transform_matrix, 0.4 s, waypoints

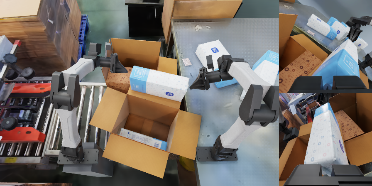R 317 -244 455, 8 89 -45, 88 -28 -39, 0. L 436 113 446, 5 -97 -23, -79 -18 59, 0. Camera -122 46 1212, 48 -1 -88, -2 -100 0
right matrix: 0.468 0.880 0.082 0.317 0.366 -0.277 0.889 -0.244 0.805 -0.386 -0.451 0.455; gripper: 0.000
left matrix: 0.612 -0.789 0.052 0.436 -0.154 -0.184 -0.971 0.113 0.776 0.586 -0.235 0.446; gripper: 0.000

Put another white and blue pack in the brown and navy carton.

right matrix: 0.216 0.965 0.151 0.333 0.545 -0.247 0.801 -0.234 0.810 -0.091 -0.579 0.465
left matrix: 0.424 -0.899 0.111 0.425 -0.312 -0.260 -0.914 0.087 0.850 0.353 -0.391 0.461
